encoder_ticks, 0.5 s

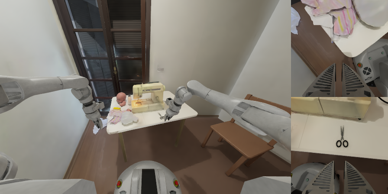R joints -10 -47 -58 -90 120 -71 -54, 448 -179 61, 32 12 -94, 34 -94 0, 30. L joints -25 65 103 -86 -84 77 -9, 361 396 59, 6 -3 -100, -38 -92 0, 19. Base. Camera -124 24 592, 89 -1 -46, -1 -100 0
1936,1514,1383,1030,3412,1241,1434,30,1765,2787,3224,1068,1091,2924,1948,19,0,0,2048

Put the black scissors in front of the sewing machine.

1936,1514,1383,1030,3412,1241,1435,30,1765,2787,3224,1068,1092,2924,1948,18,24,6,2039
